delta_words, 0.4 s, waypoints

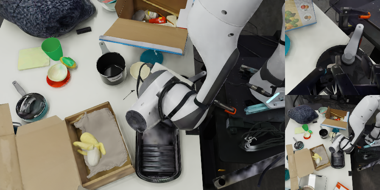R 126 804 454, 47 59 65, 81 1 -59, 40. Camera 854, -3 89 46, 100 3 0

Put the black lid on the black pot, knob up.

R right 14 down 21 away 18 tipaway 1 tipright 1 close 1
